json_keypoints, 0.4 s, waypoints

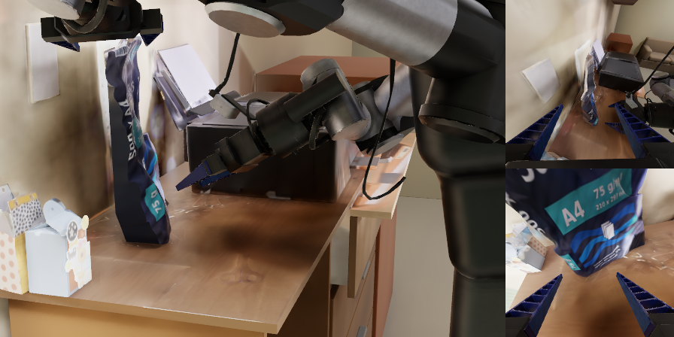R 451 -71 102, 87 6 -49, -4 -98 -19, 103. L 532 49 347, 28 -89 -36, -94 -33 8, 102. Camera 26 1054 424, 26 -93 -24, -96 -27 0
{"right": {"points": [346.3, -78.4, 160.7, 453.3, -10.9, 113.6, 448.0, -131.9, 89.9]}, "left": {"points": [498.5, 156.2, 390.2, 474.3, 29.6, 351.3, 589.3, 69.4, 341.8]}}

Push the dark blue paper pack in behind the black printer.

{"right": {"points": [348.7, -60.7, 152.9, 458.2, 4.1, 107.9, 449.4, -116.4, 82.4]}, "left": {"points": [493.3, 163.0, 397.0, 468.4, 36.5, 357.6, 584.4, 76.4, 348.0]}}
